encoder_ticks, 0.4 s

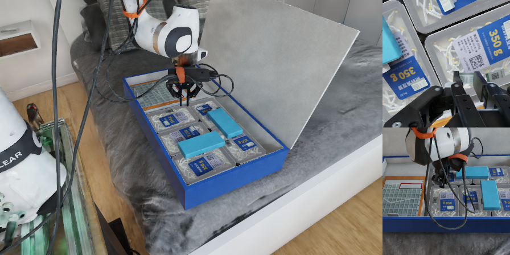R joints 23 49 7 -114 -2 158 -40, 456 303 133, -13 4 -99, -93 33 14, 22. Camera 216 -453 682, 24 72 -65, 91 -40 -11
2312,2607,2130,755,2025,3843,1597,22

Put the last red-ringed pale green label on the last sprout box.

2220,2509,2092,529,2156,3976,1728,12
